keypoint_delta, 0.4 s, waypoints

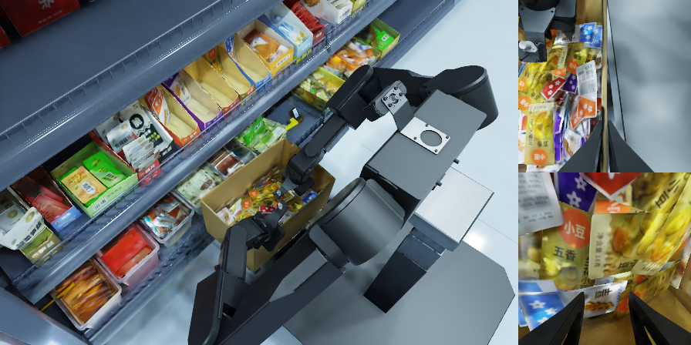R 126 1187 735, -2 99 13, -67 -11 73, 44. L 54 1082 527, 46 77 44, 68 2 -74, 6. Camera 1455, 0 83 56, 100 0 0

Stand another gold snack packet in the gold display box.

R491496503500501496494499503 L496499496493502502501502493
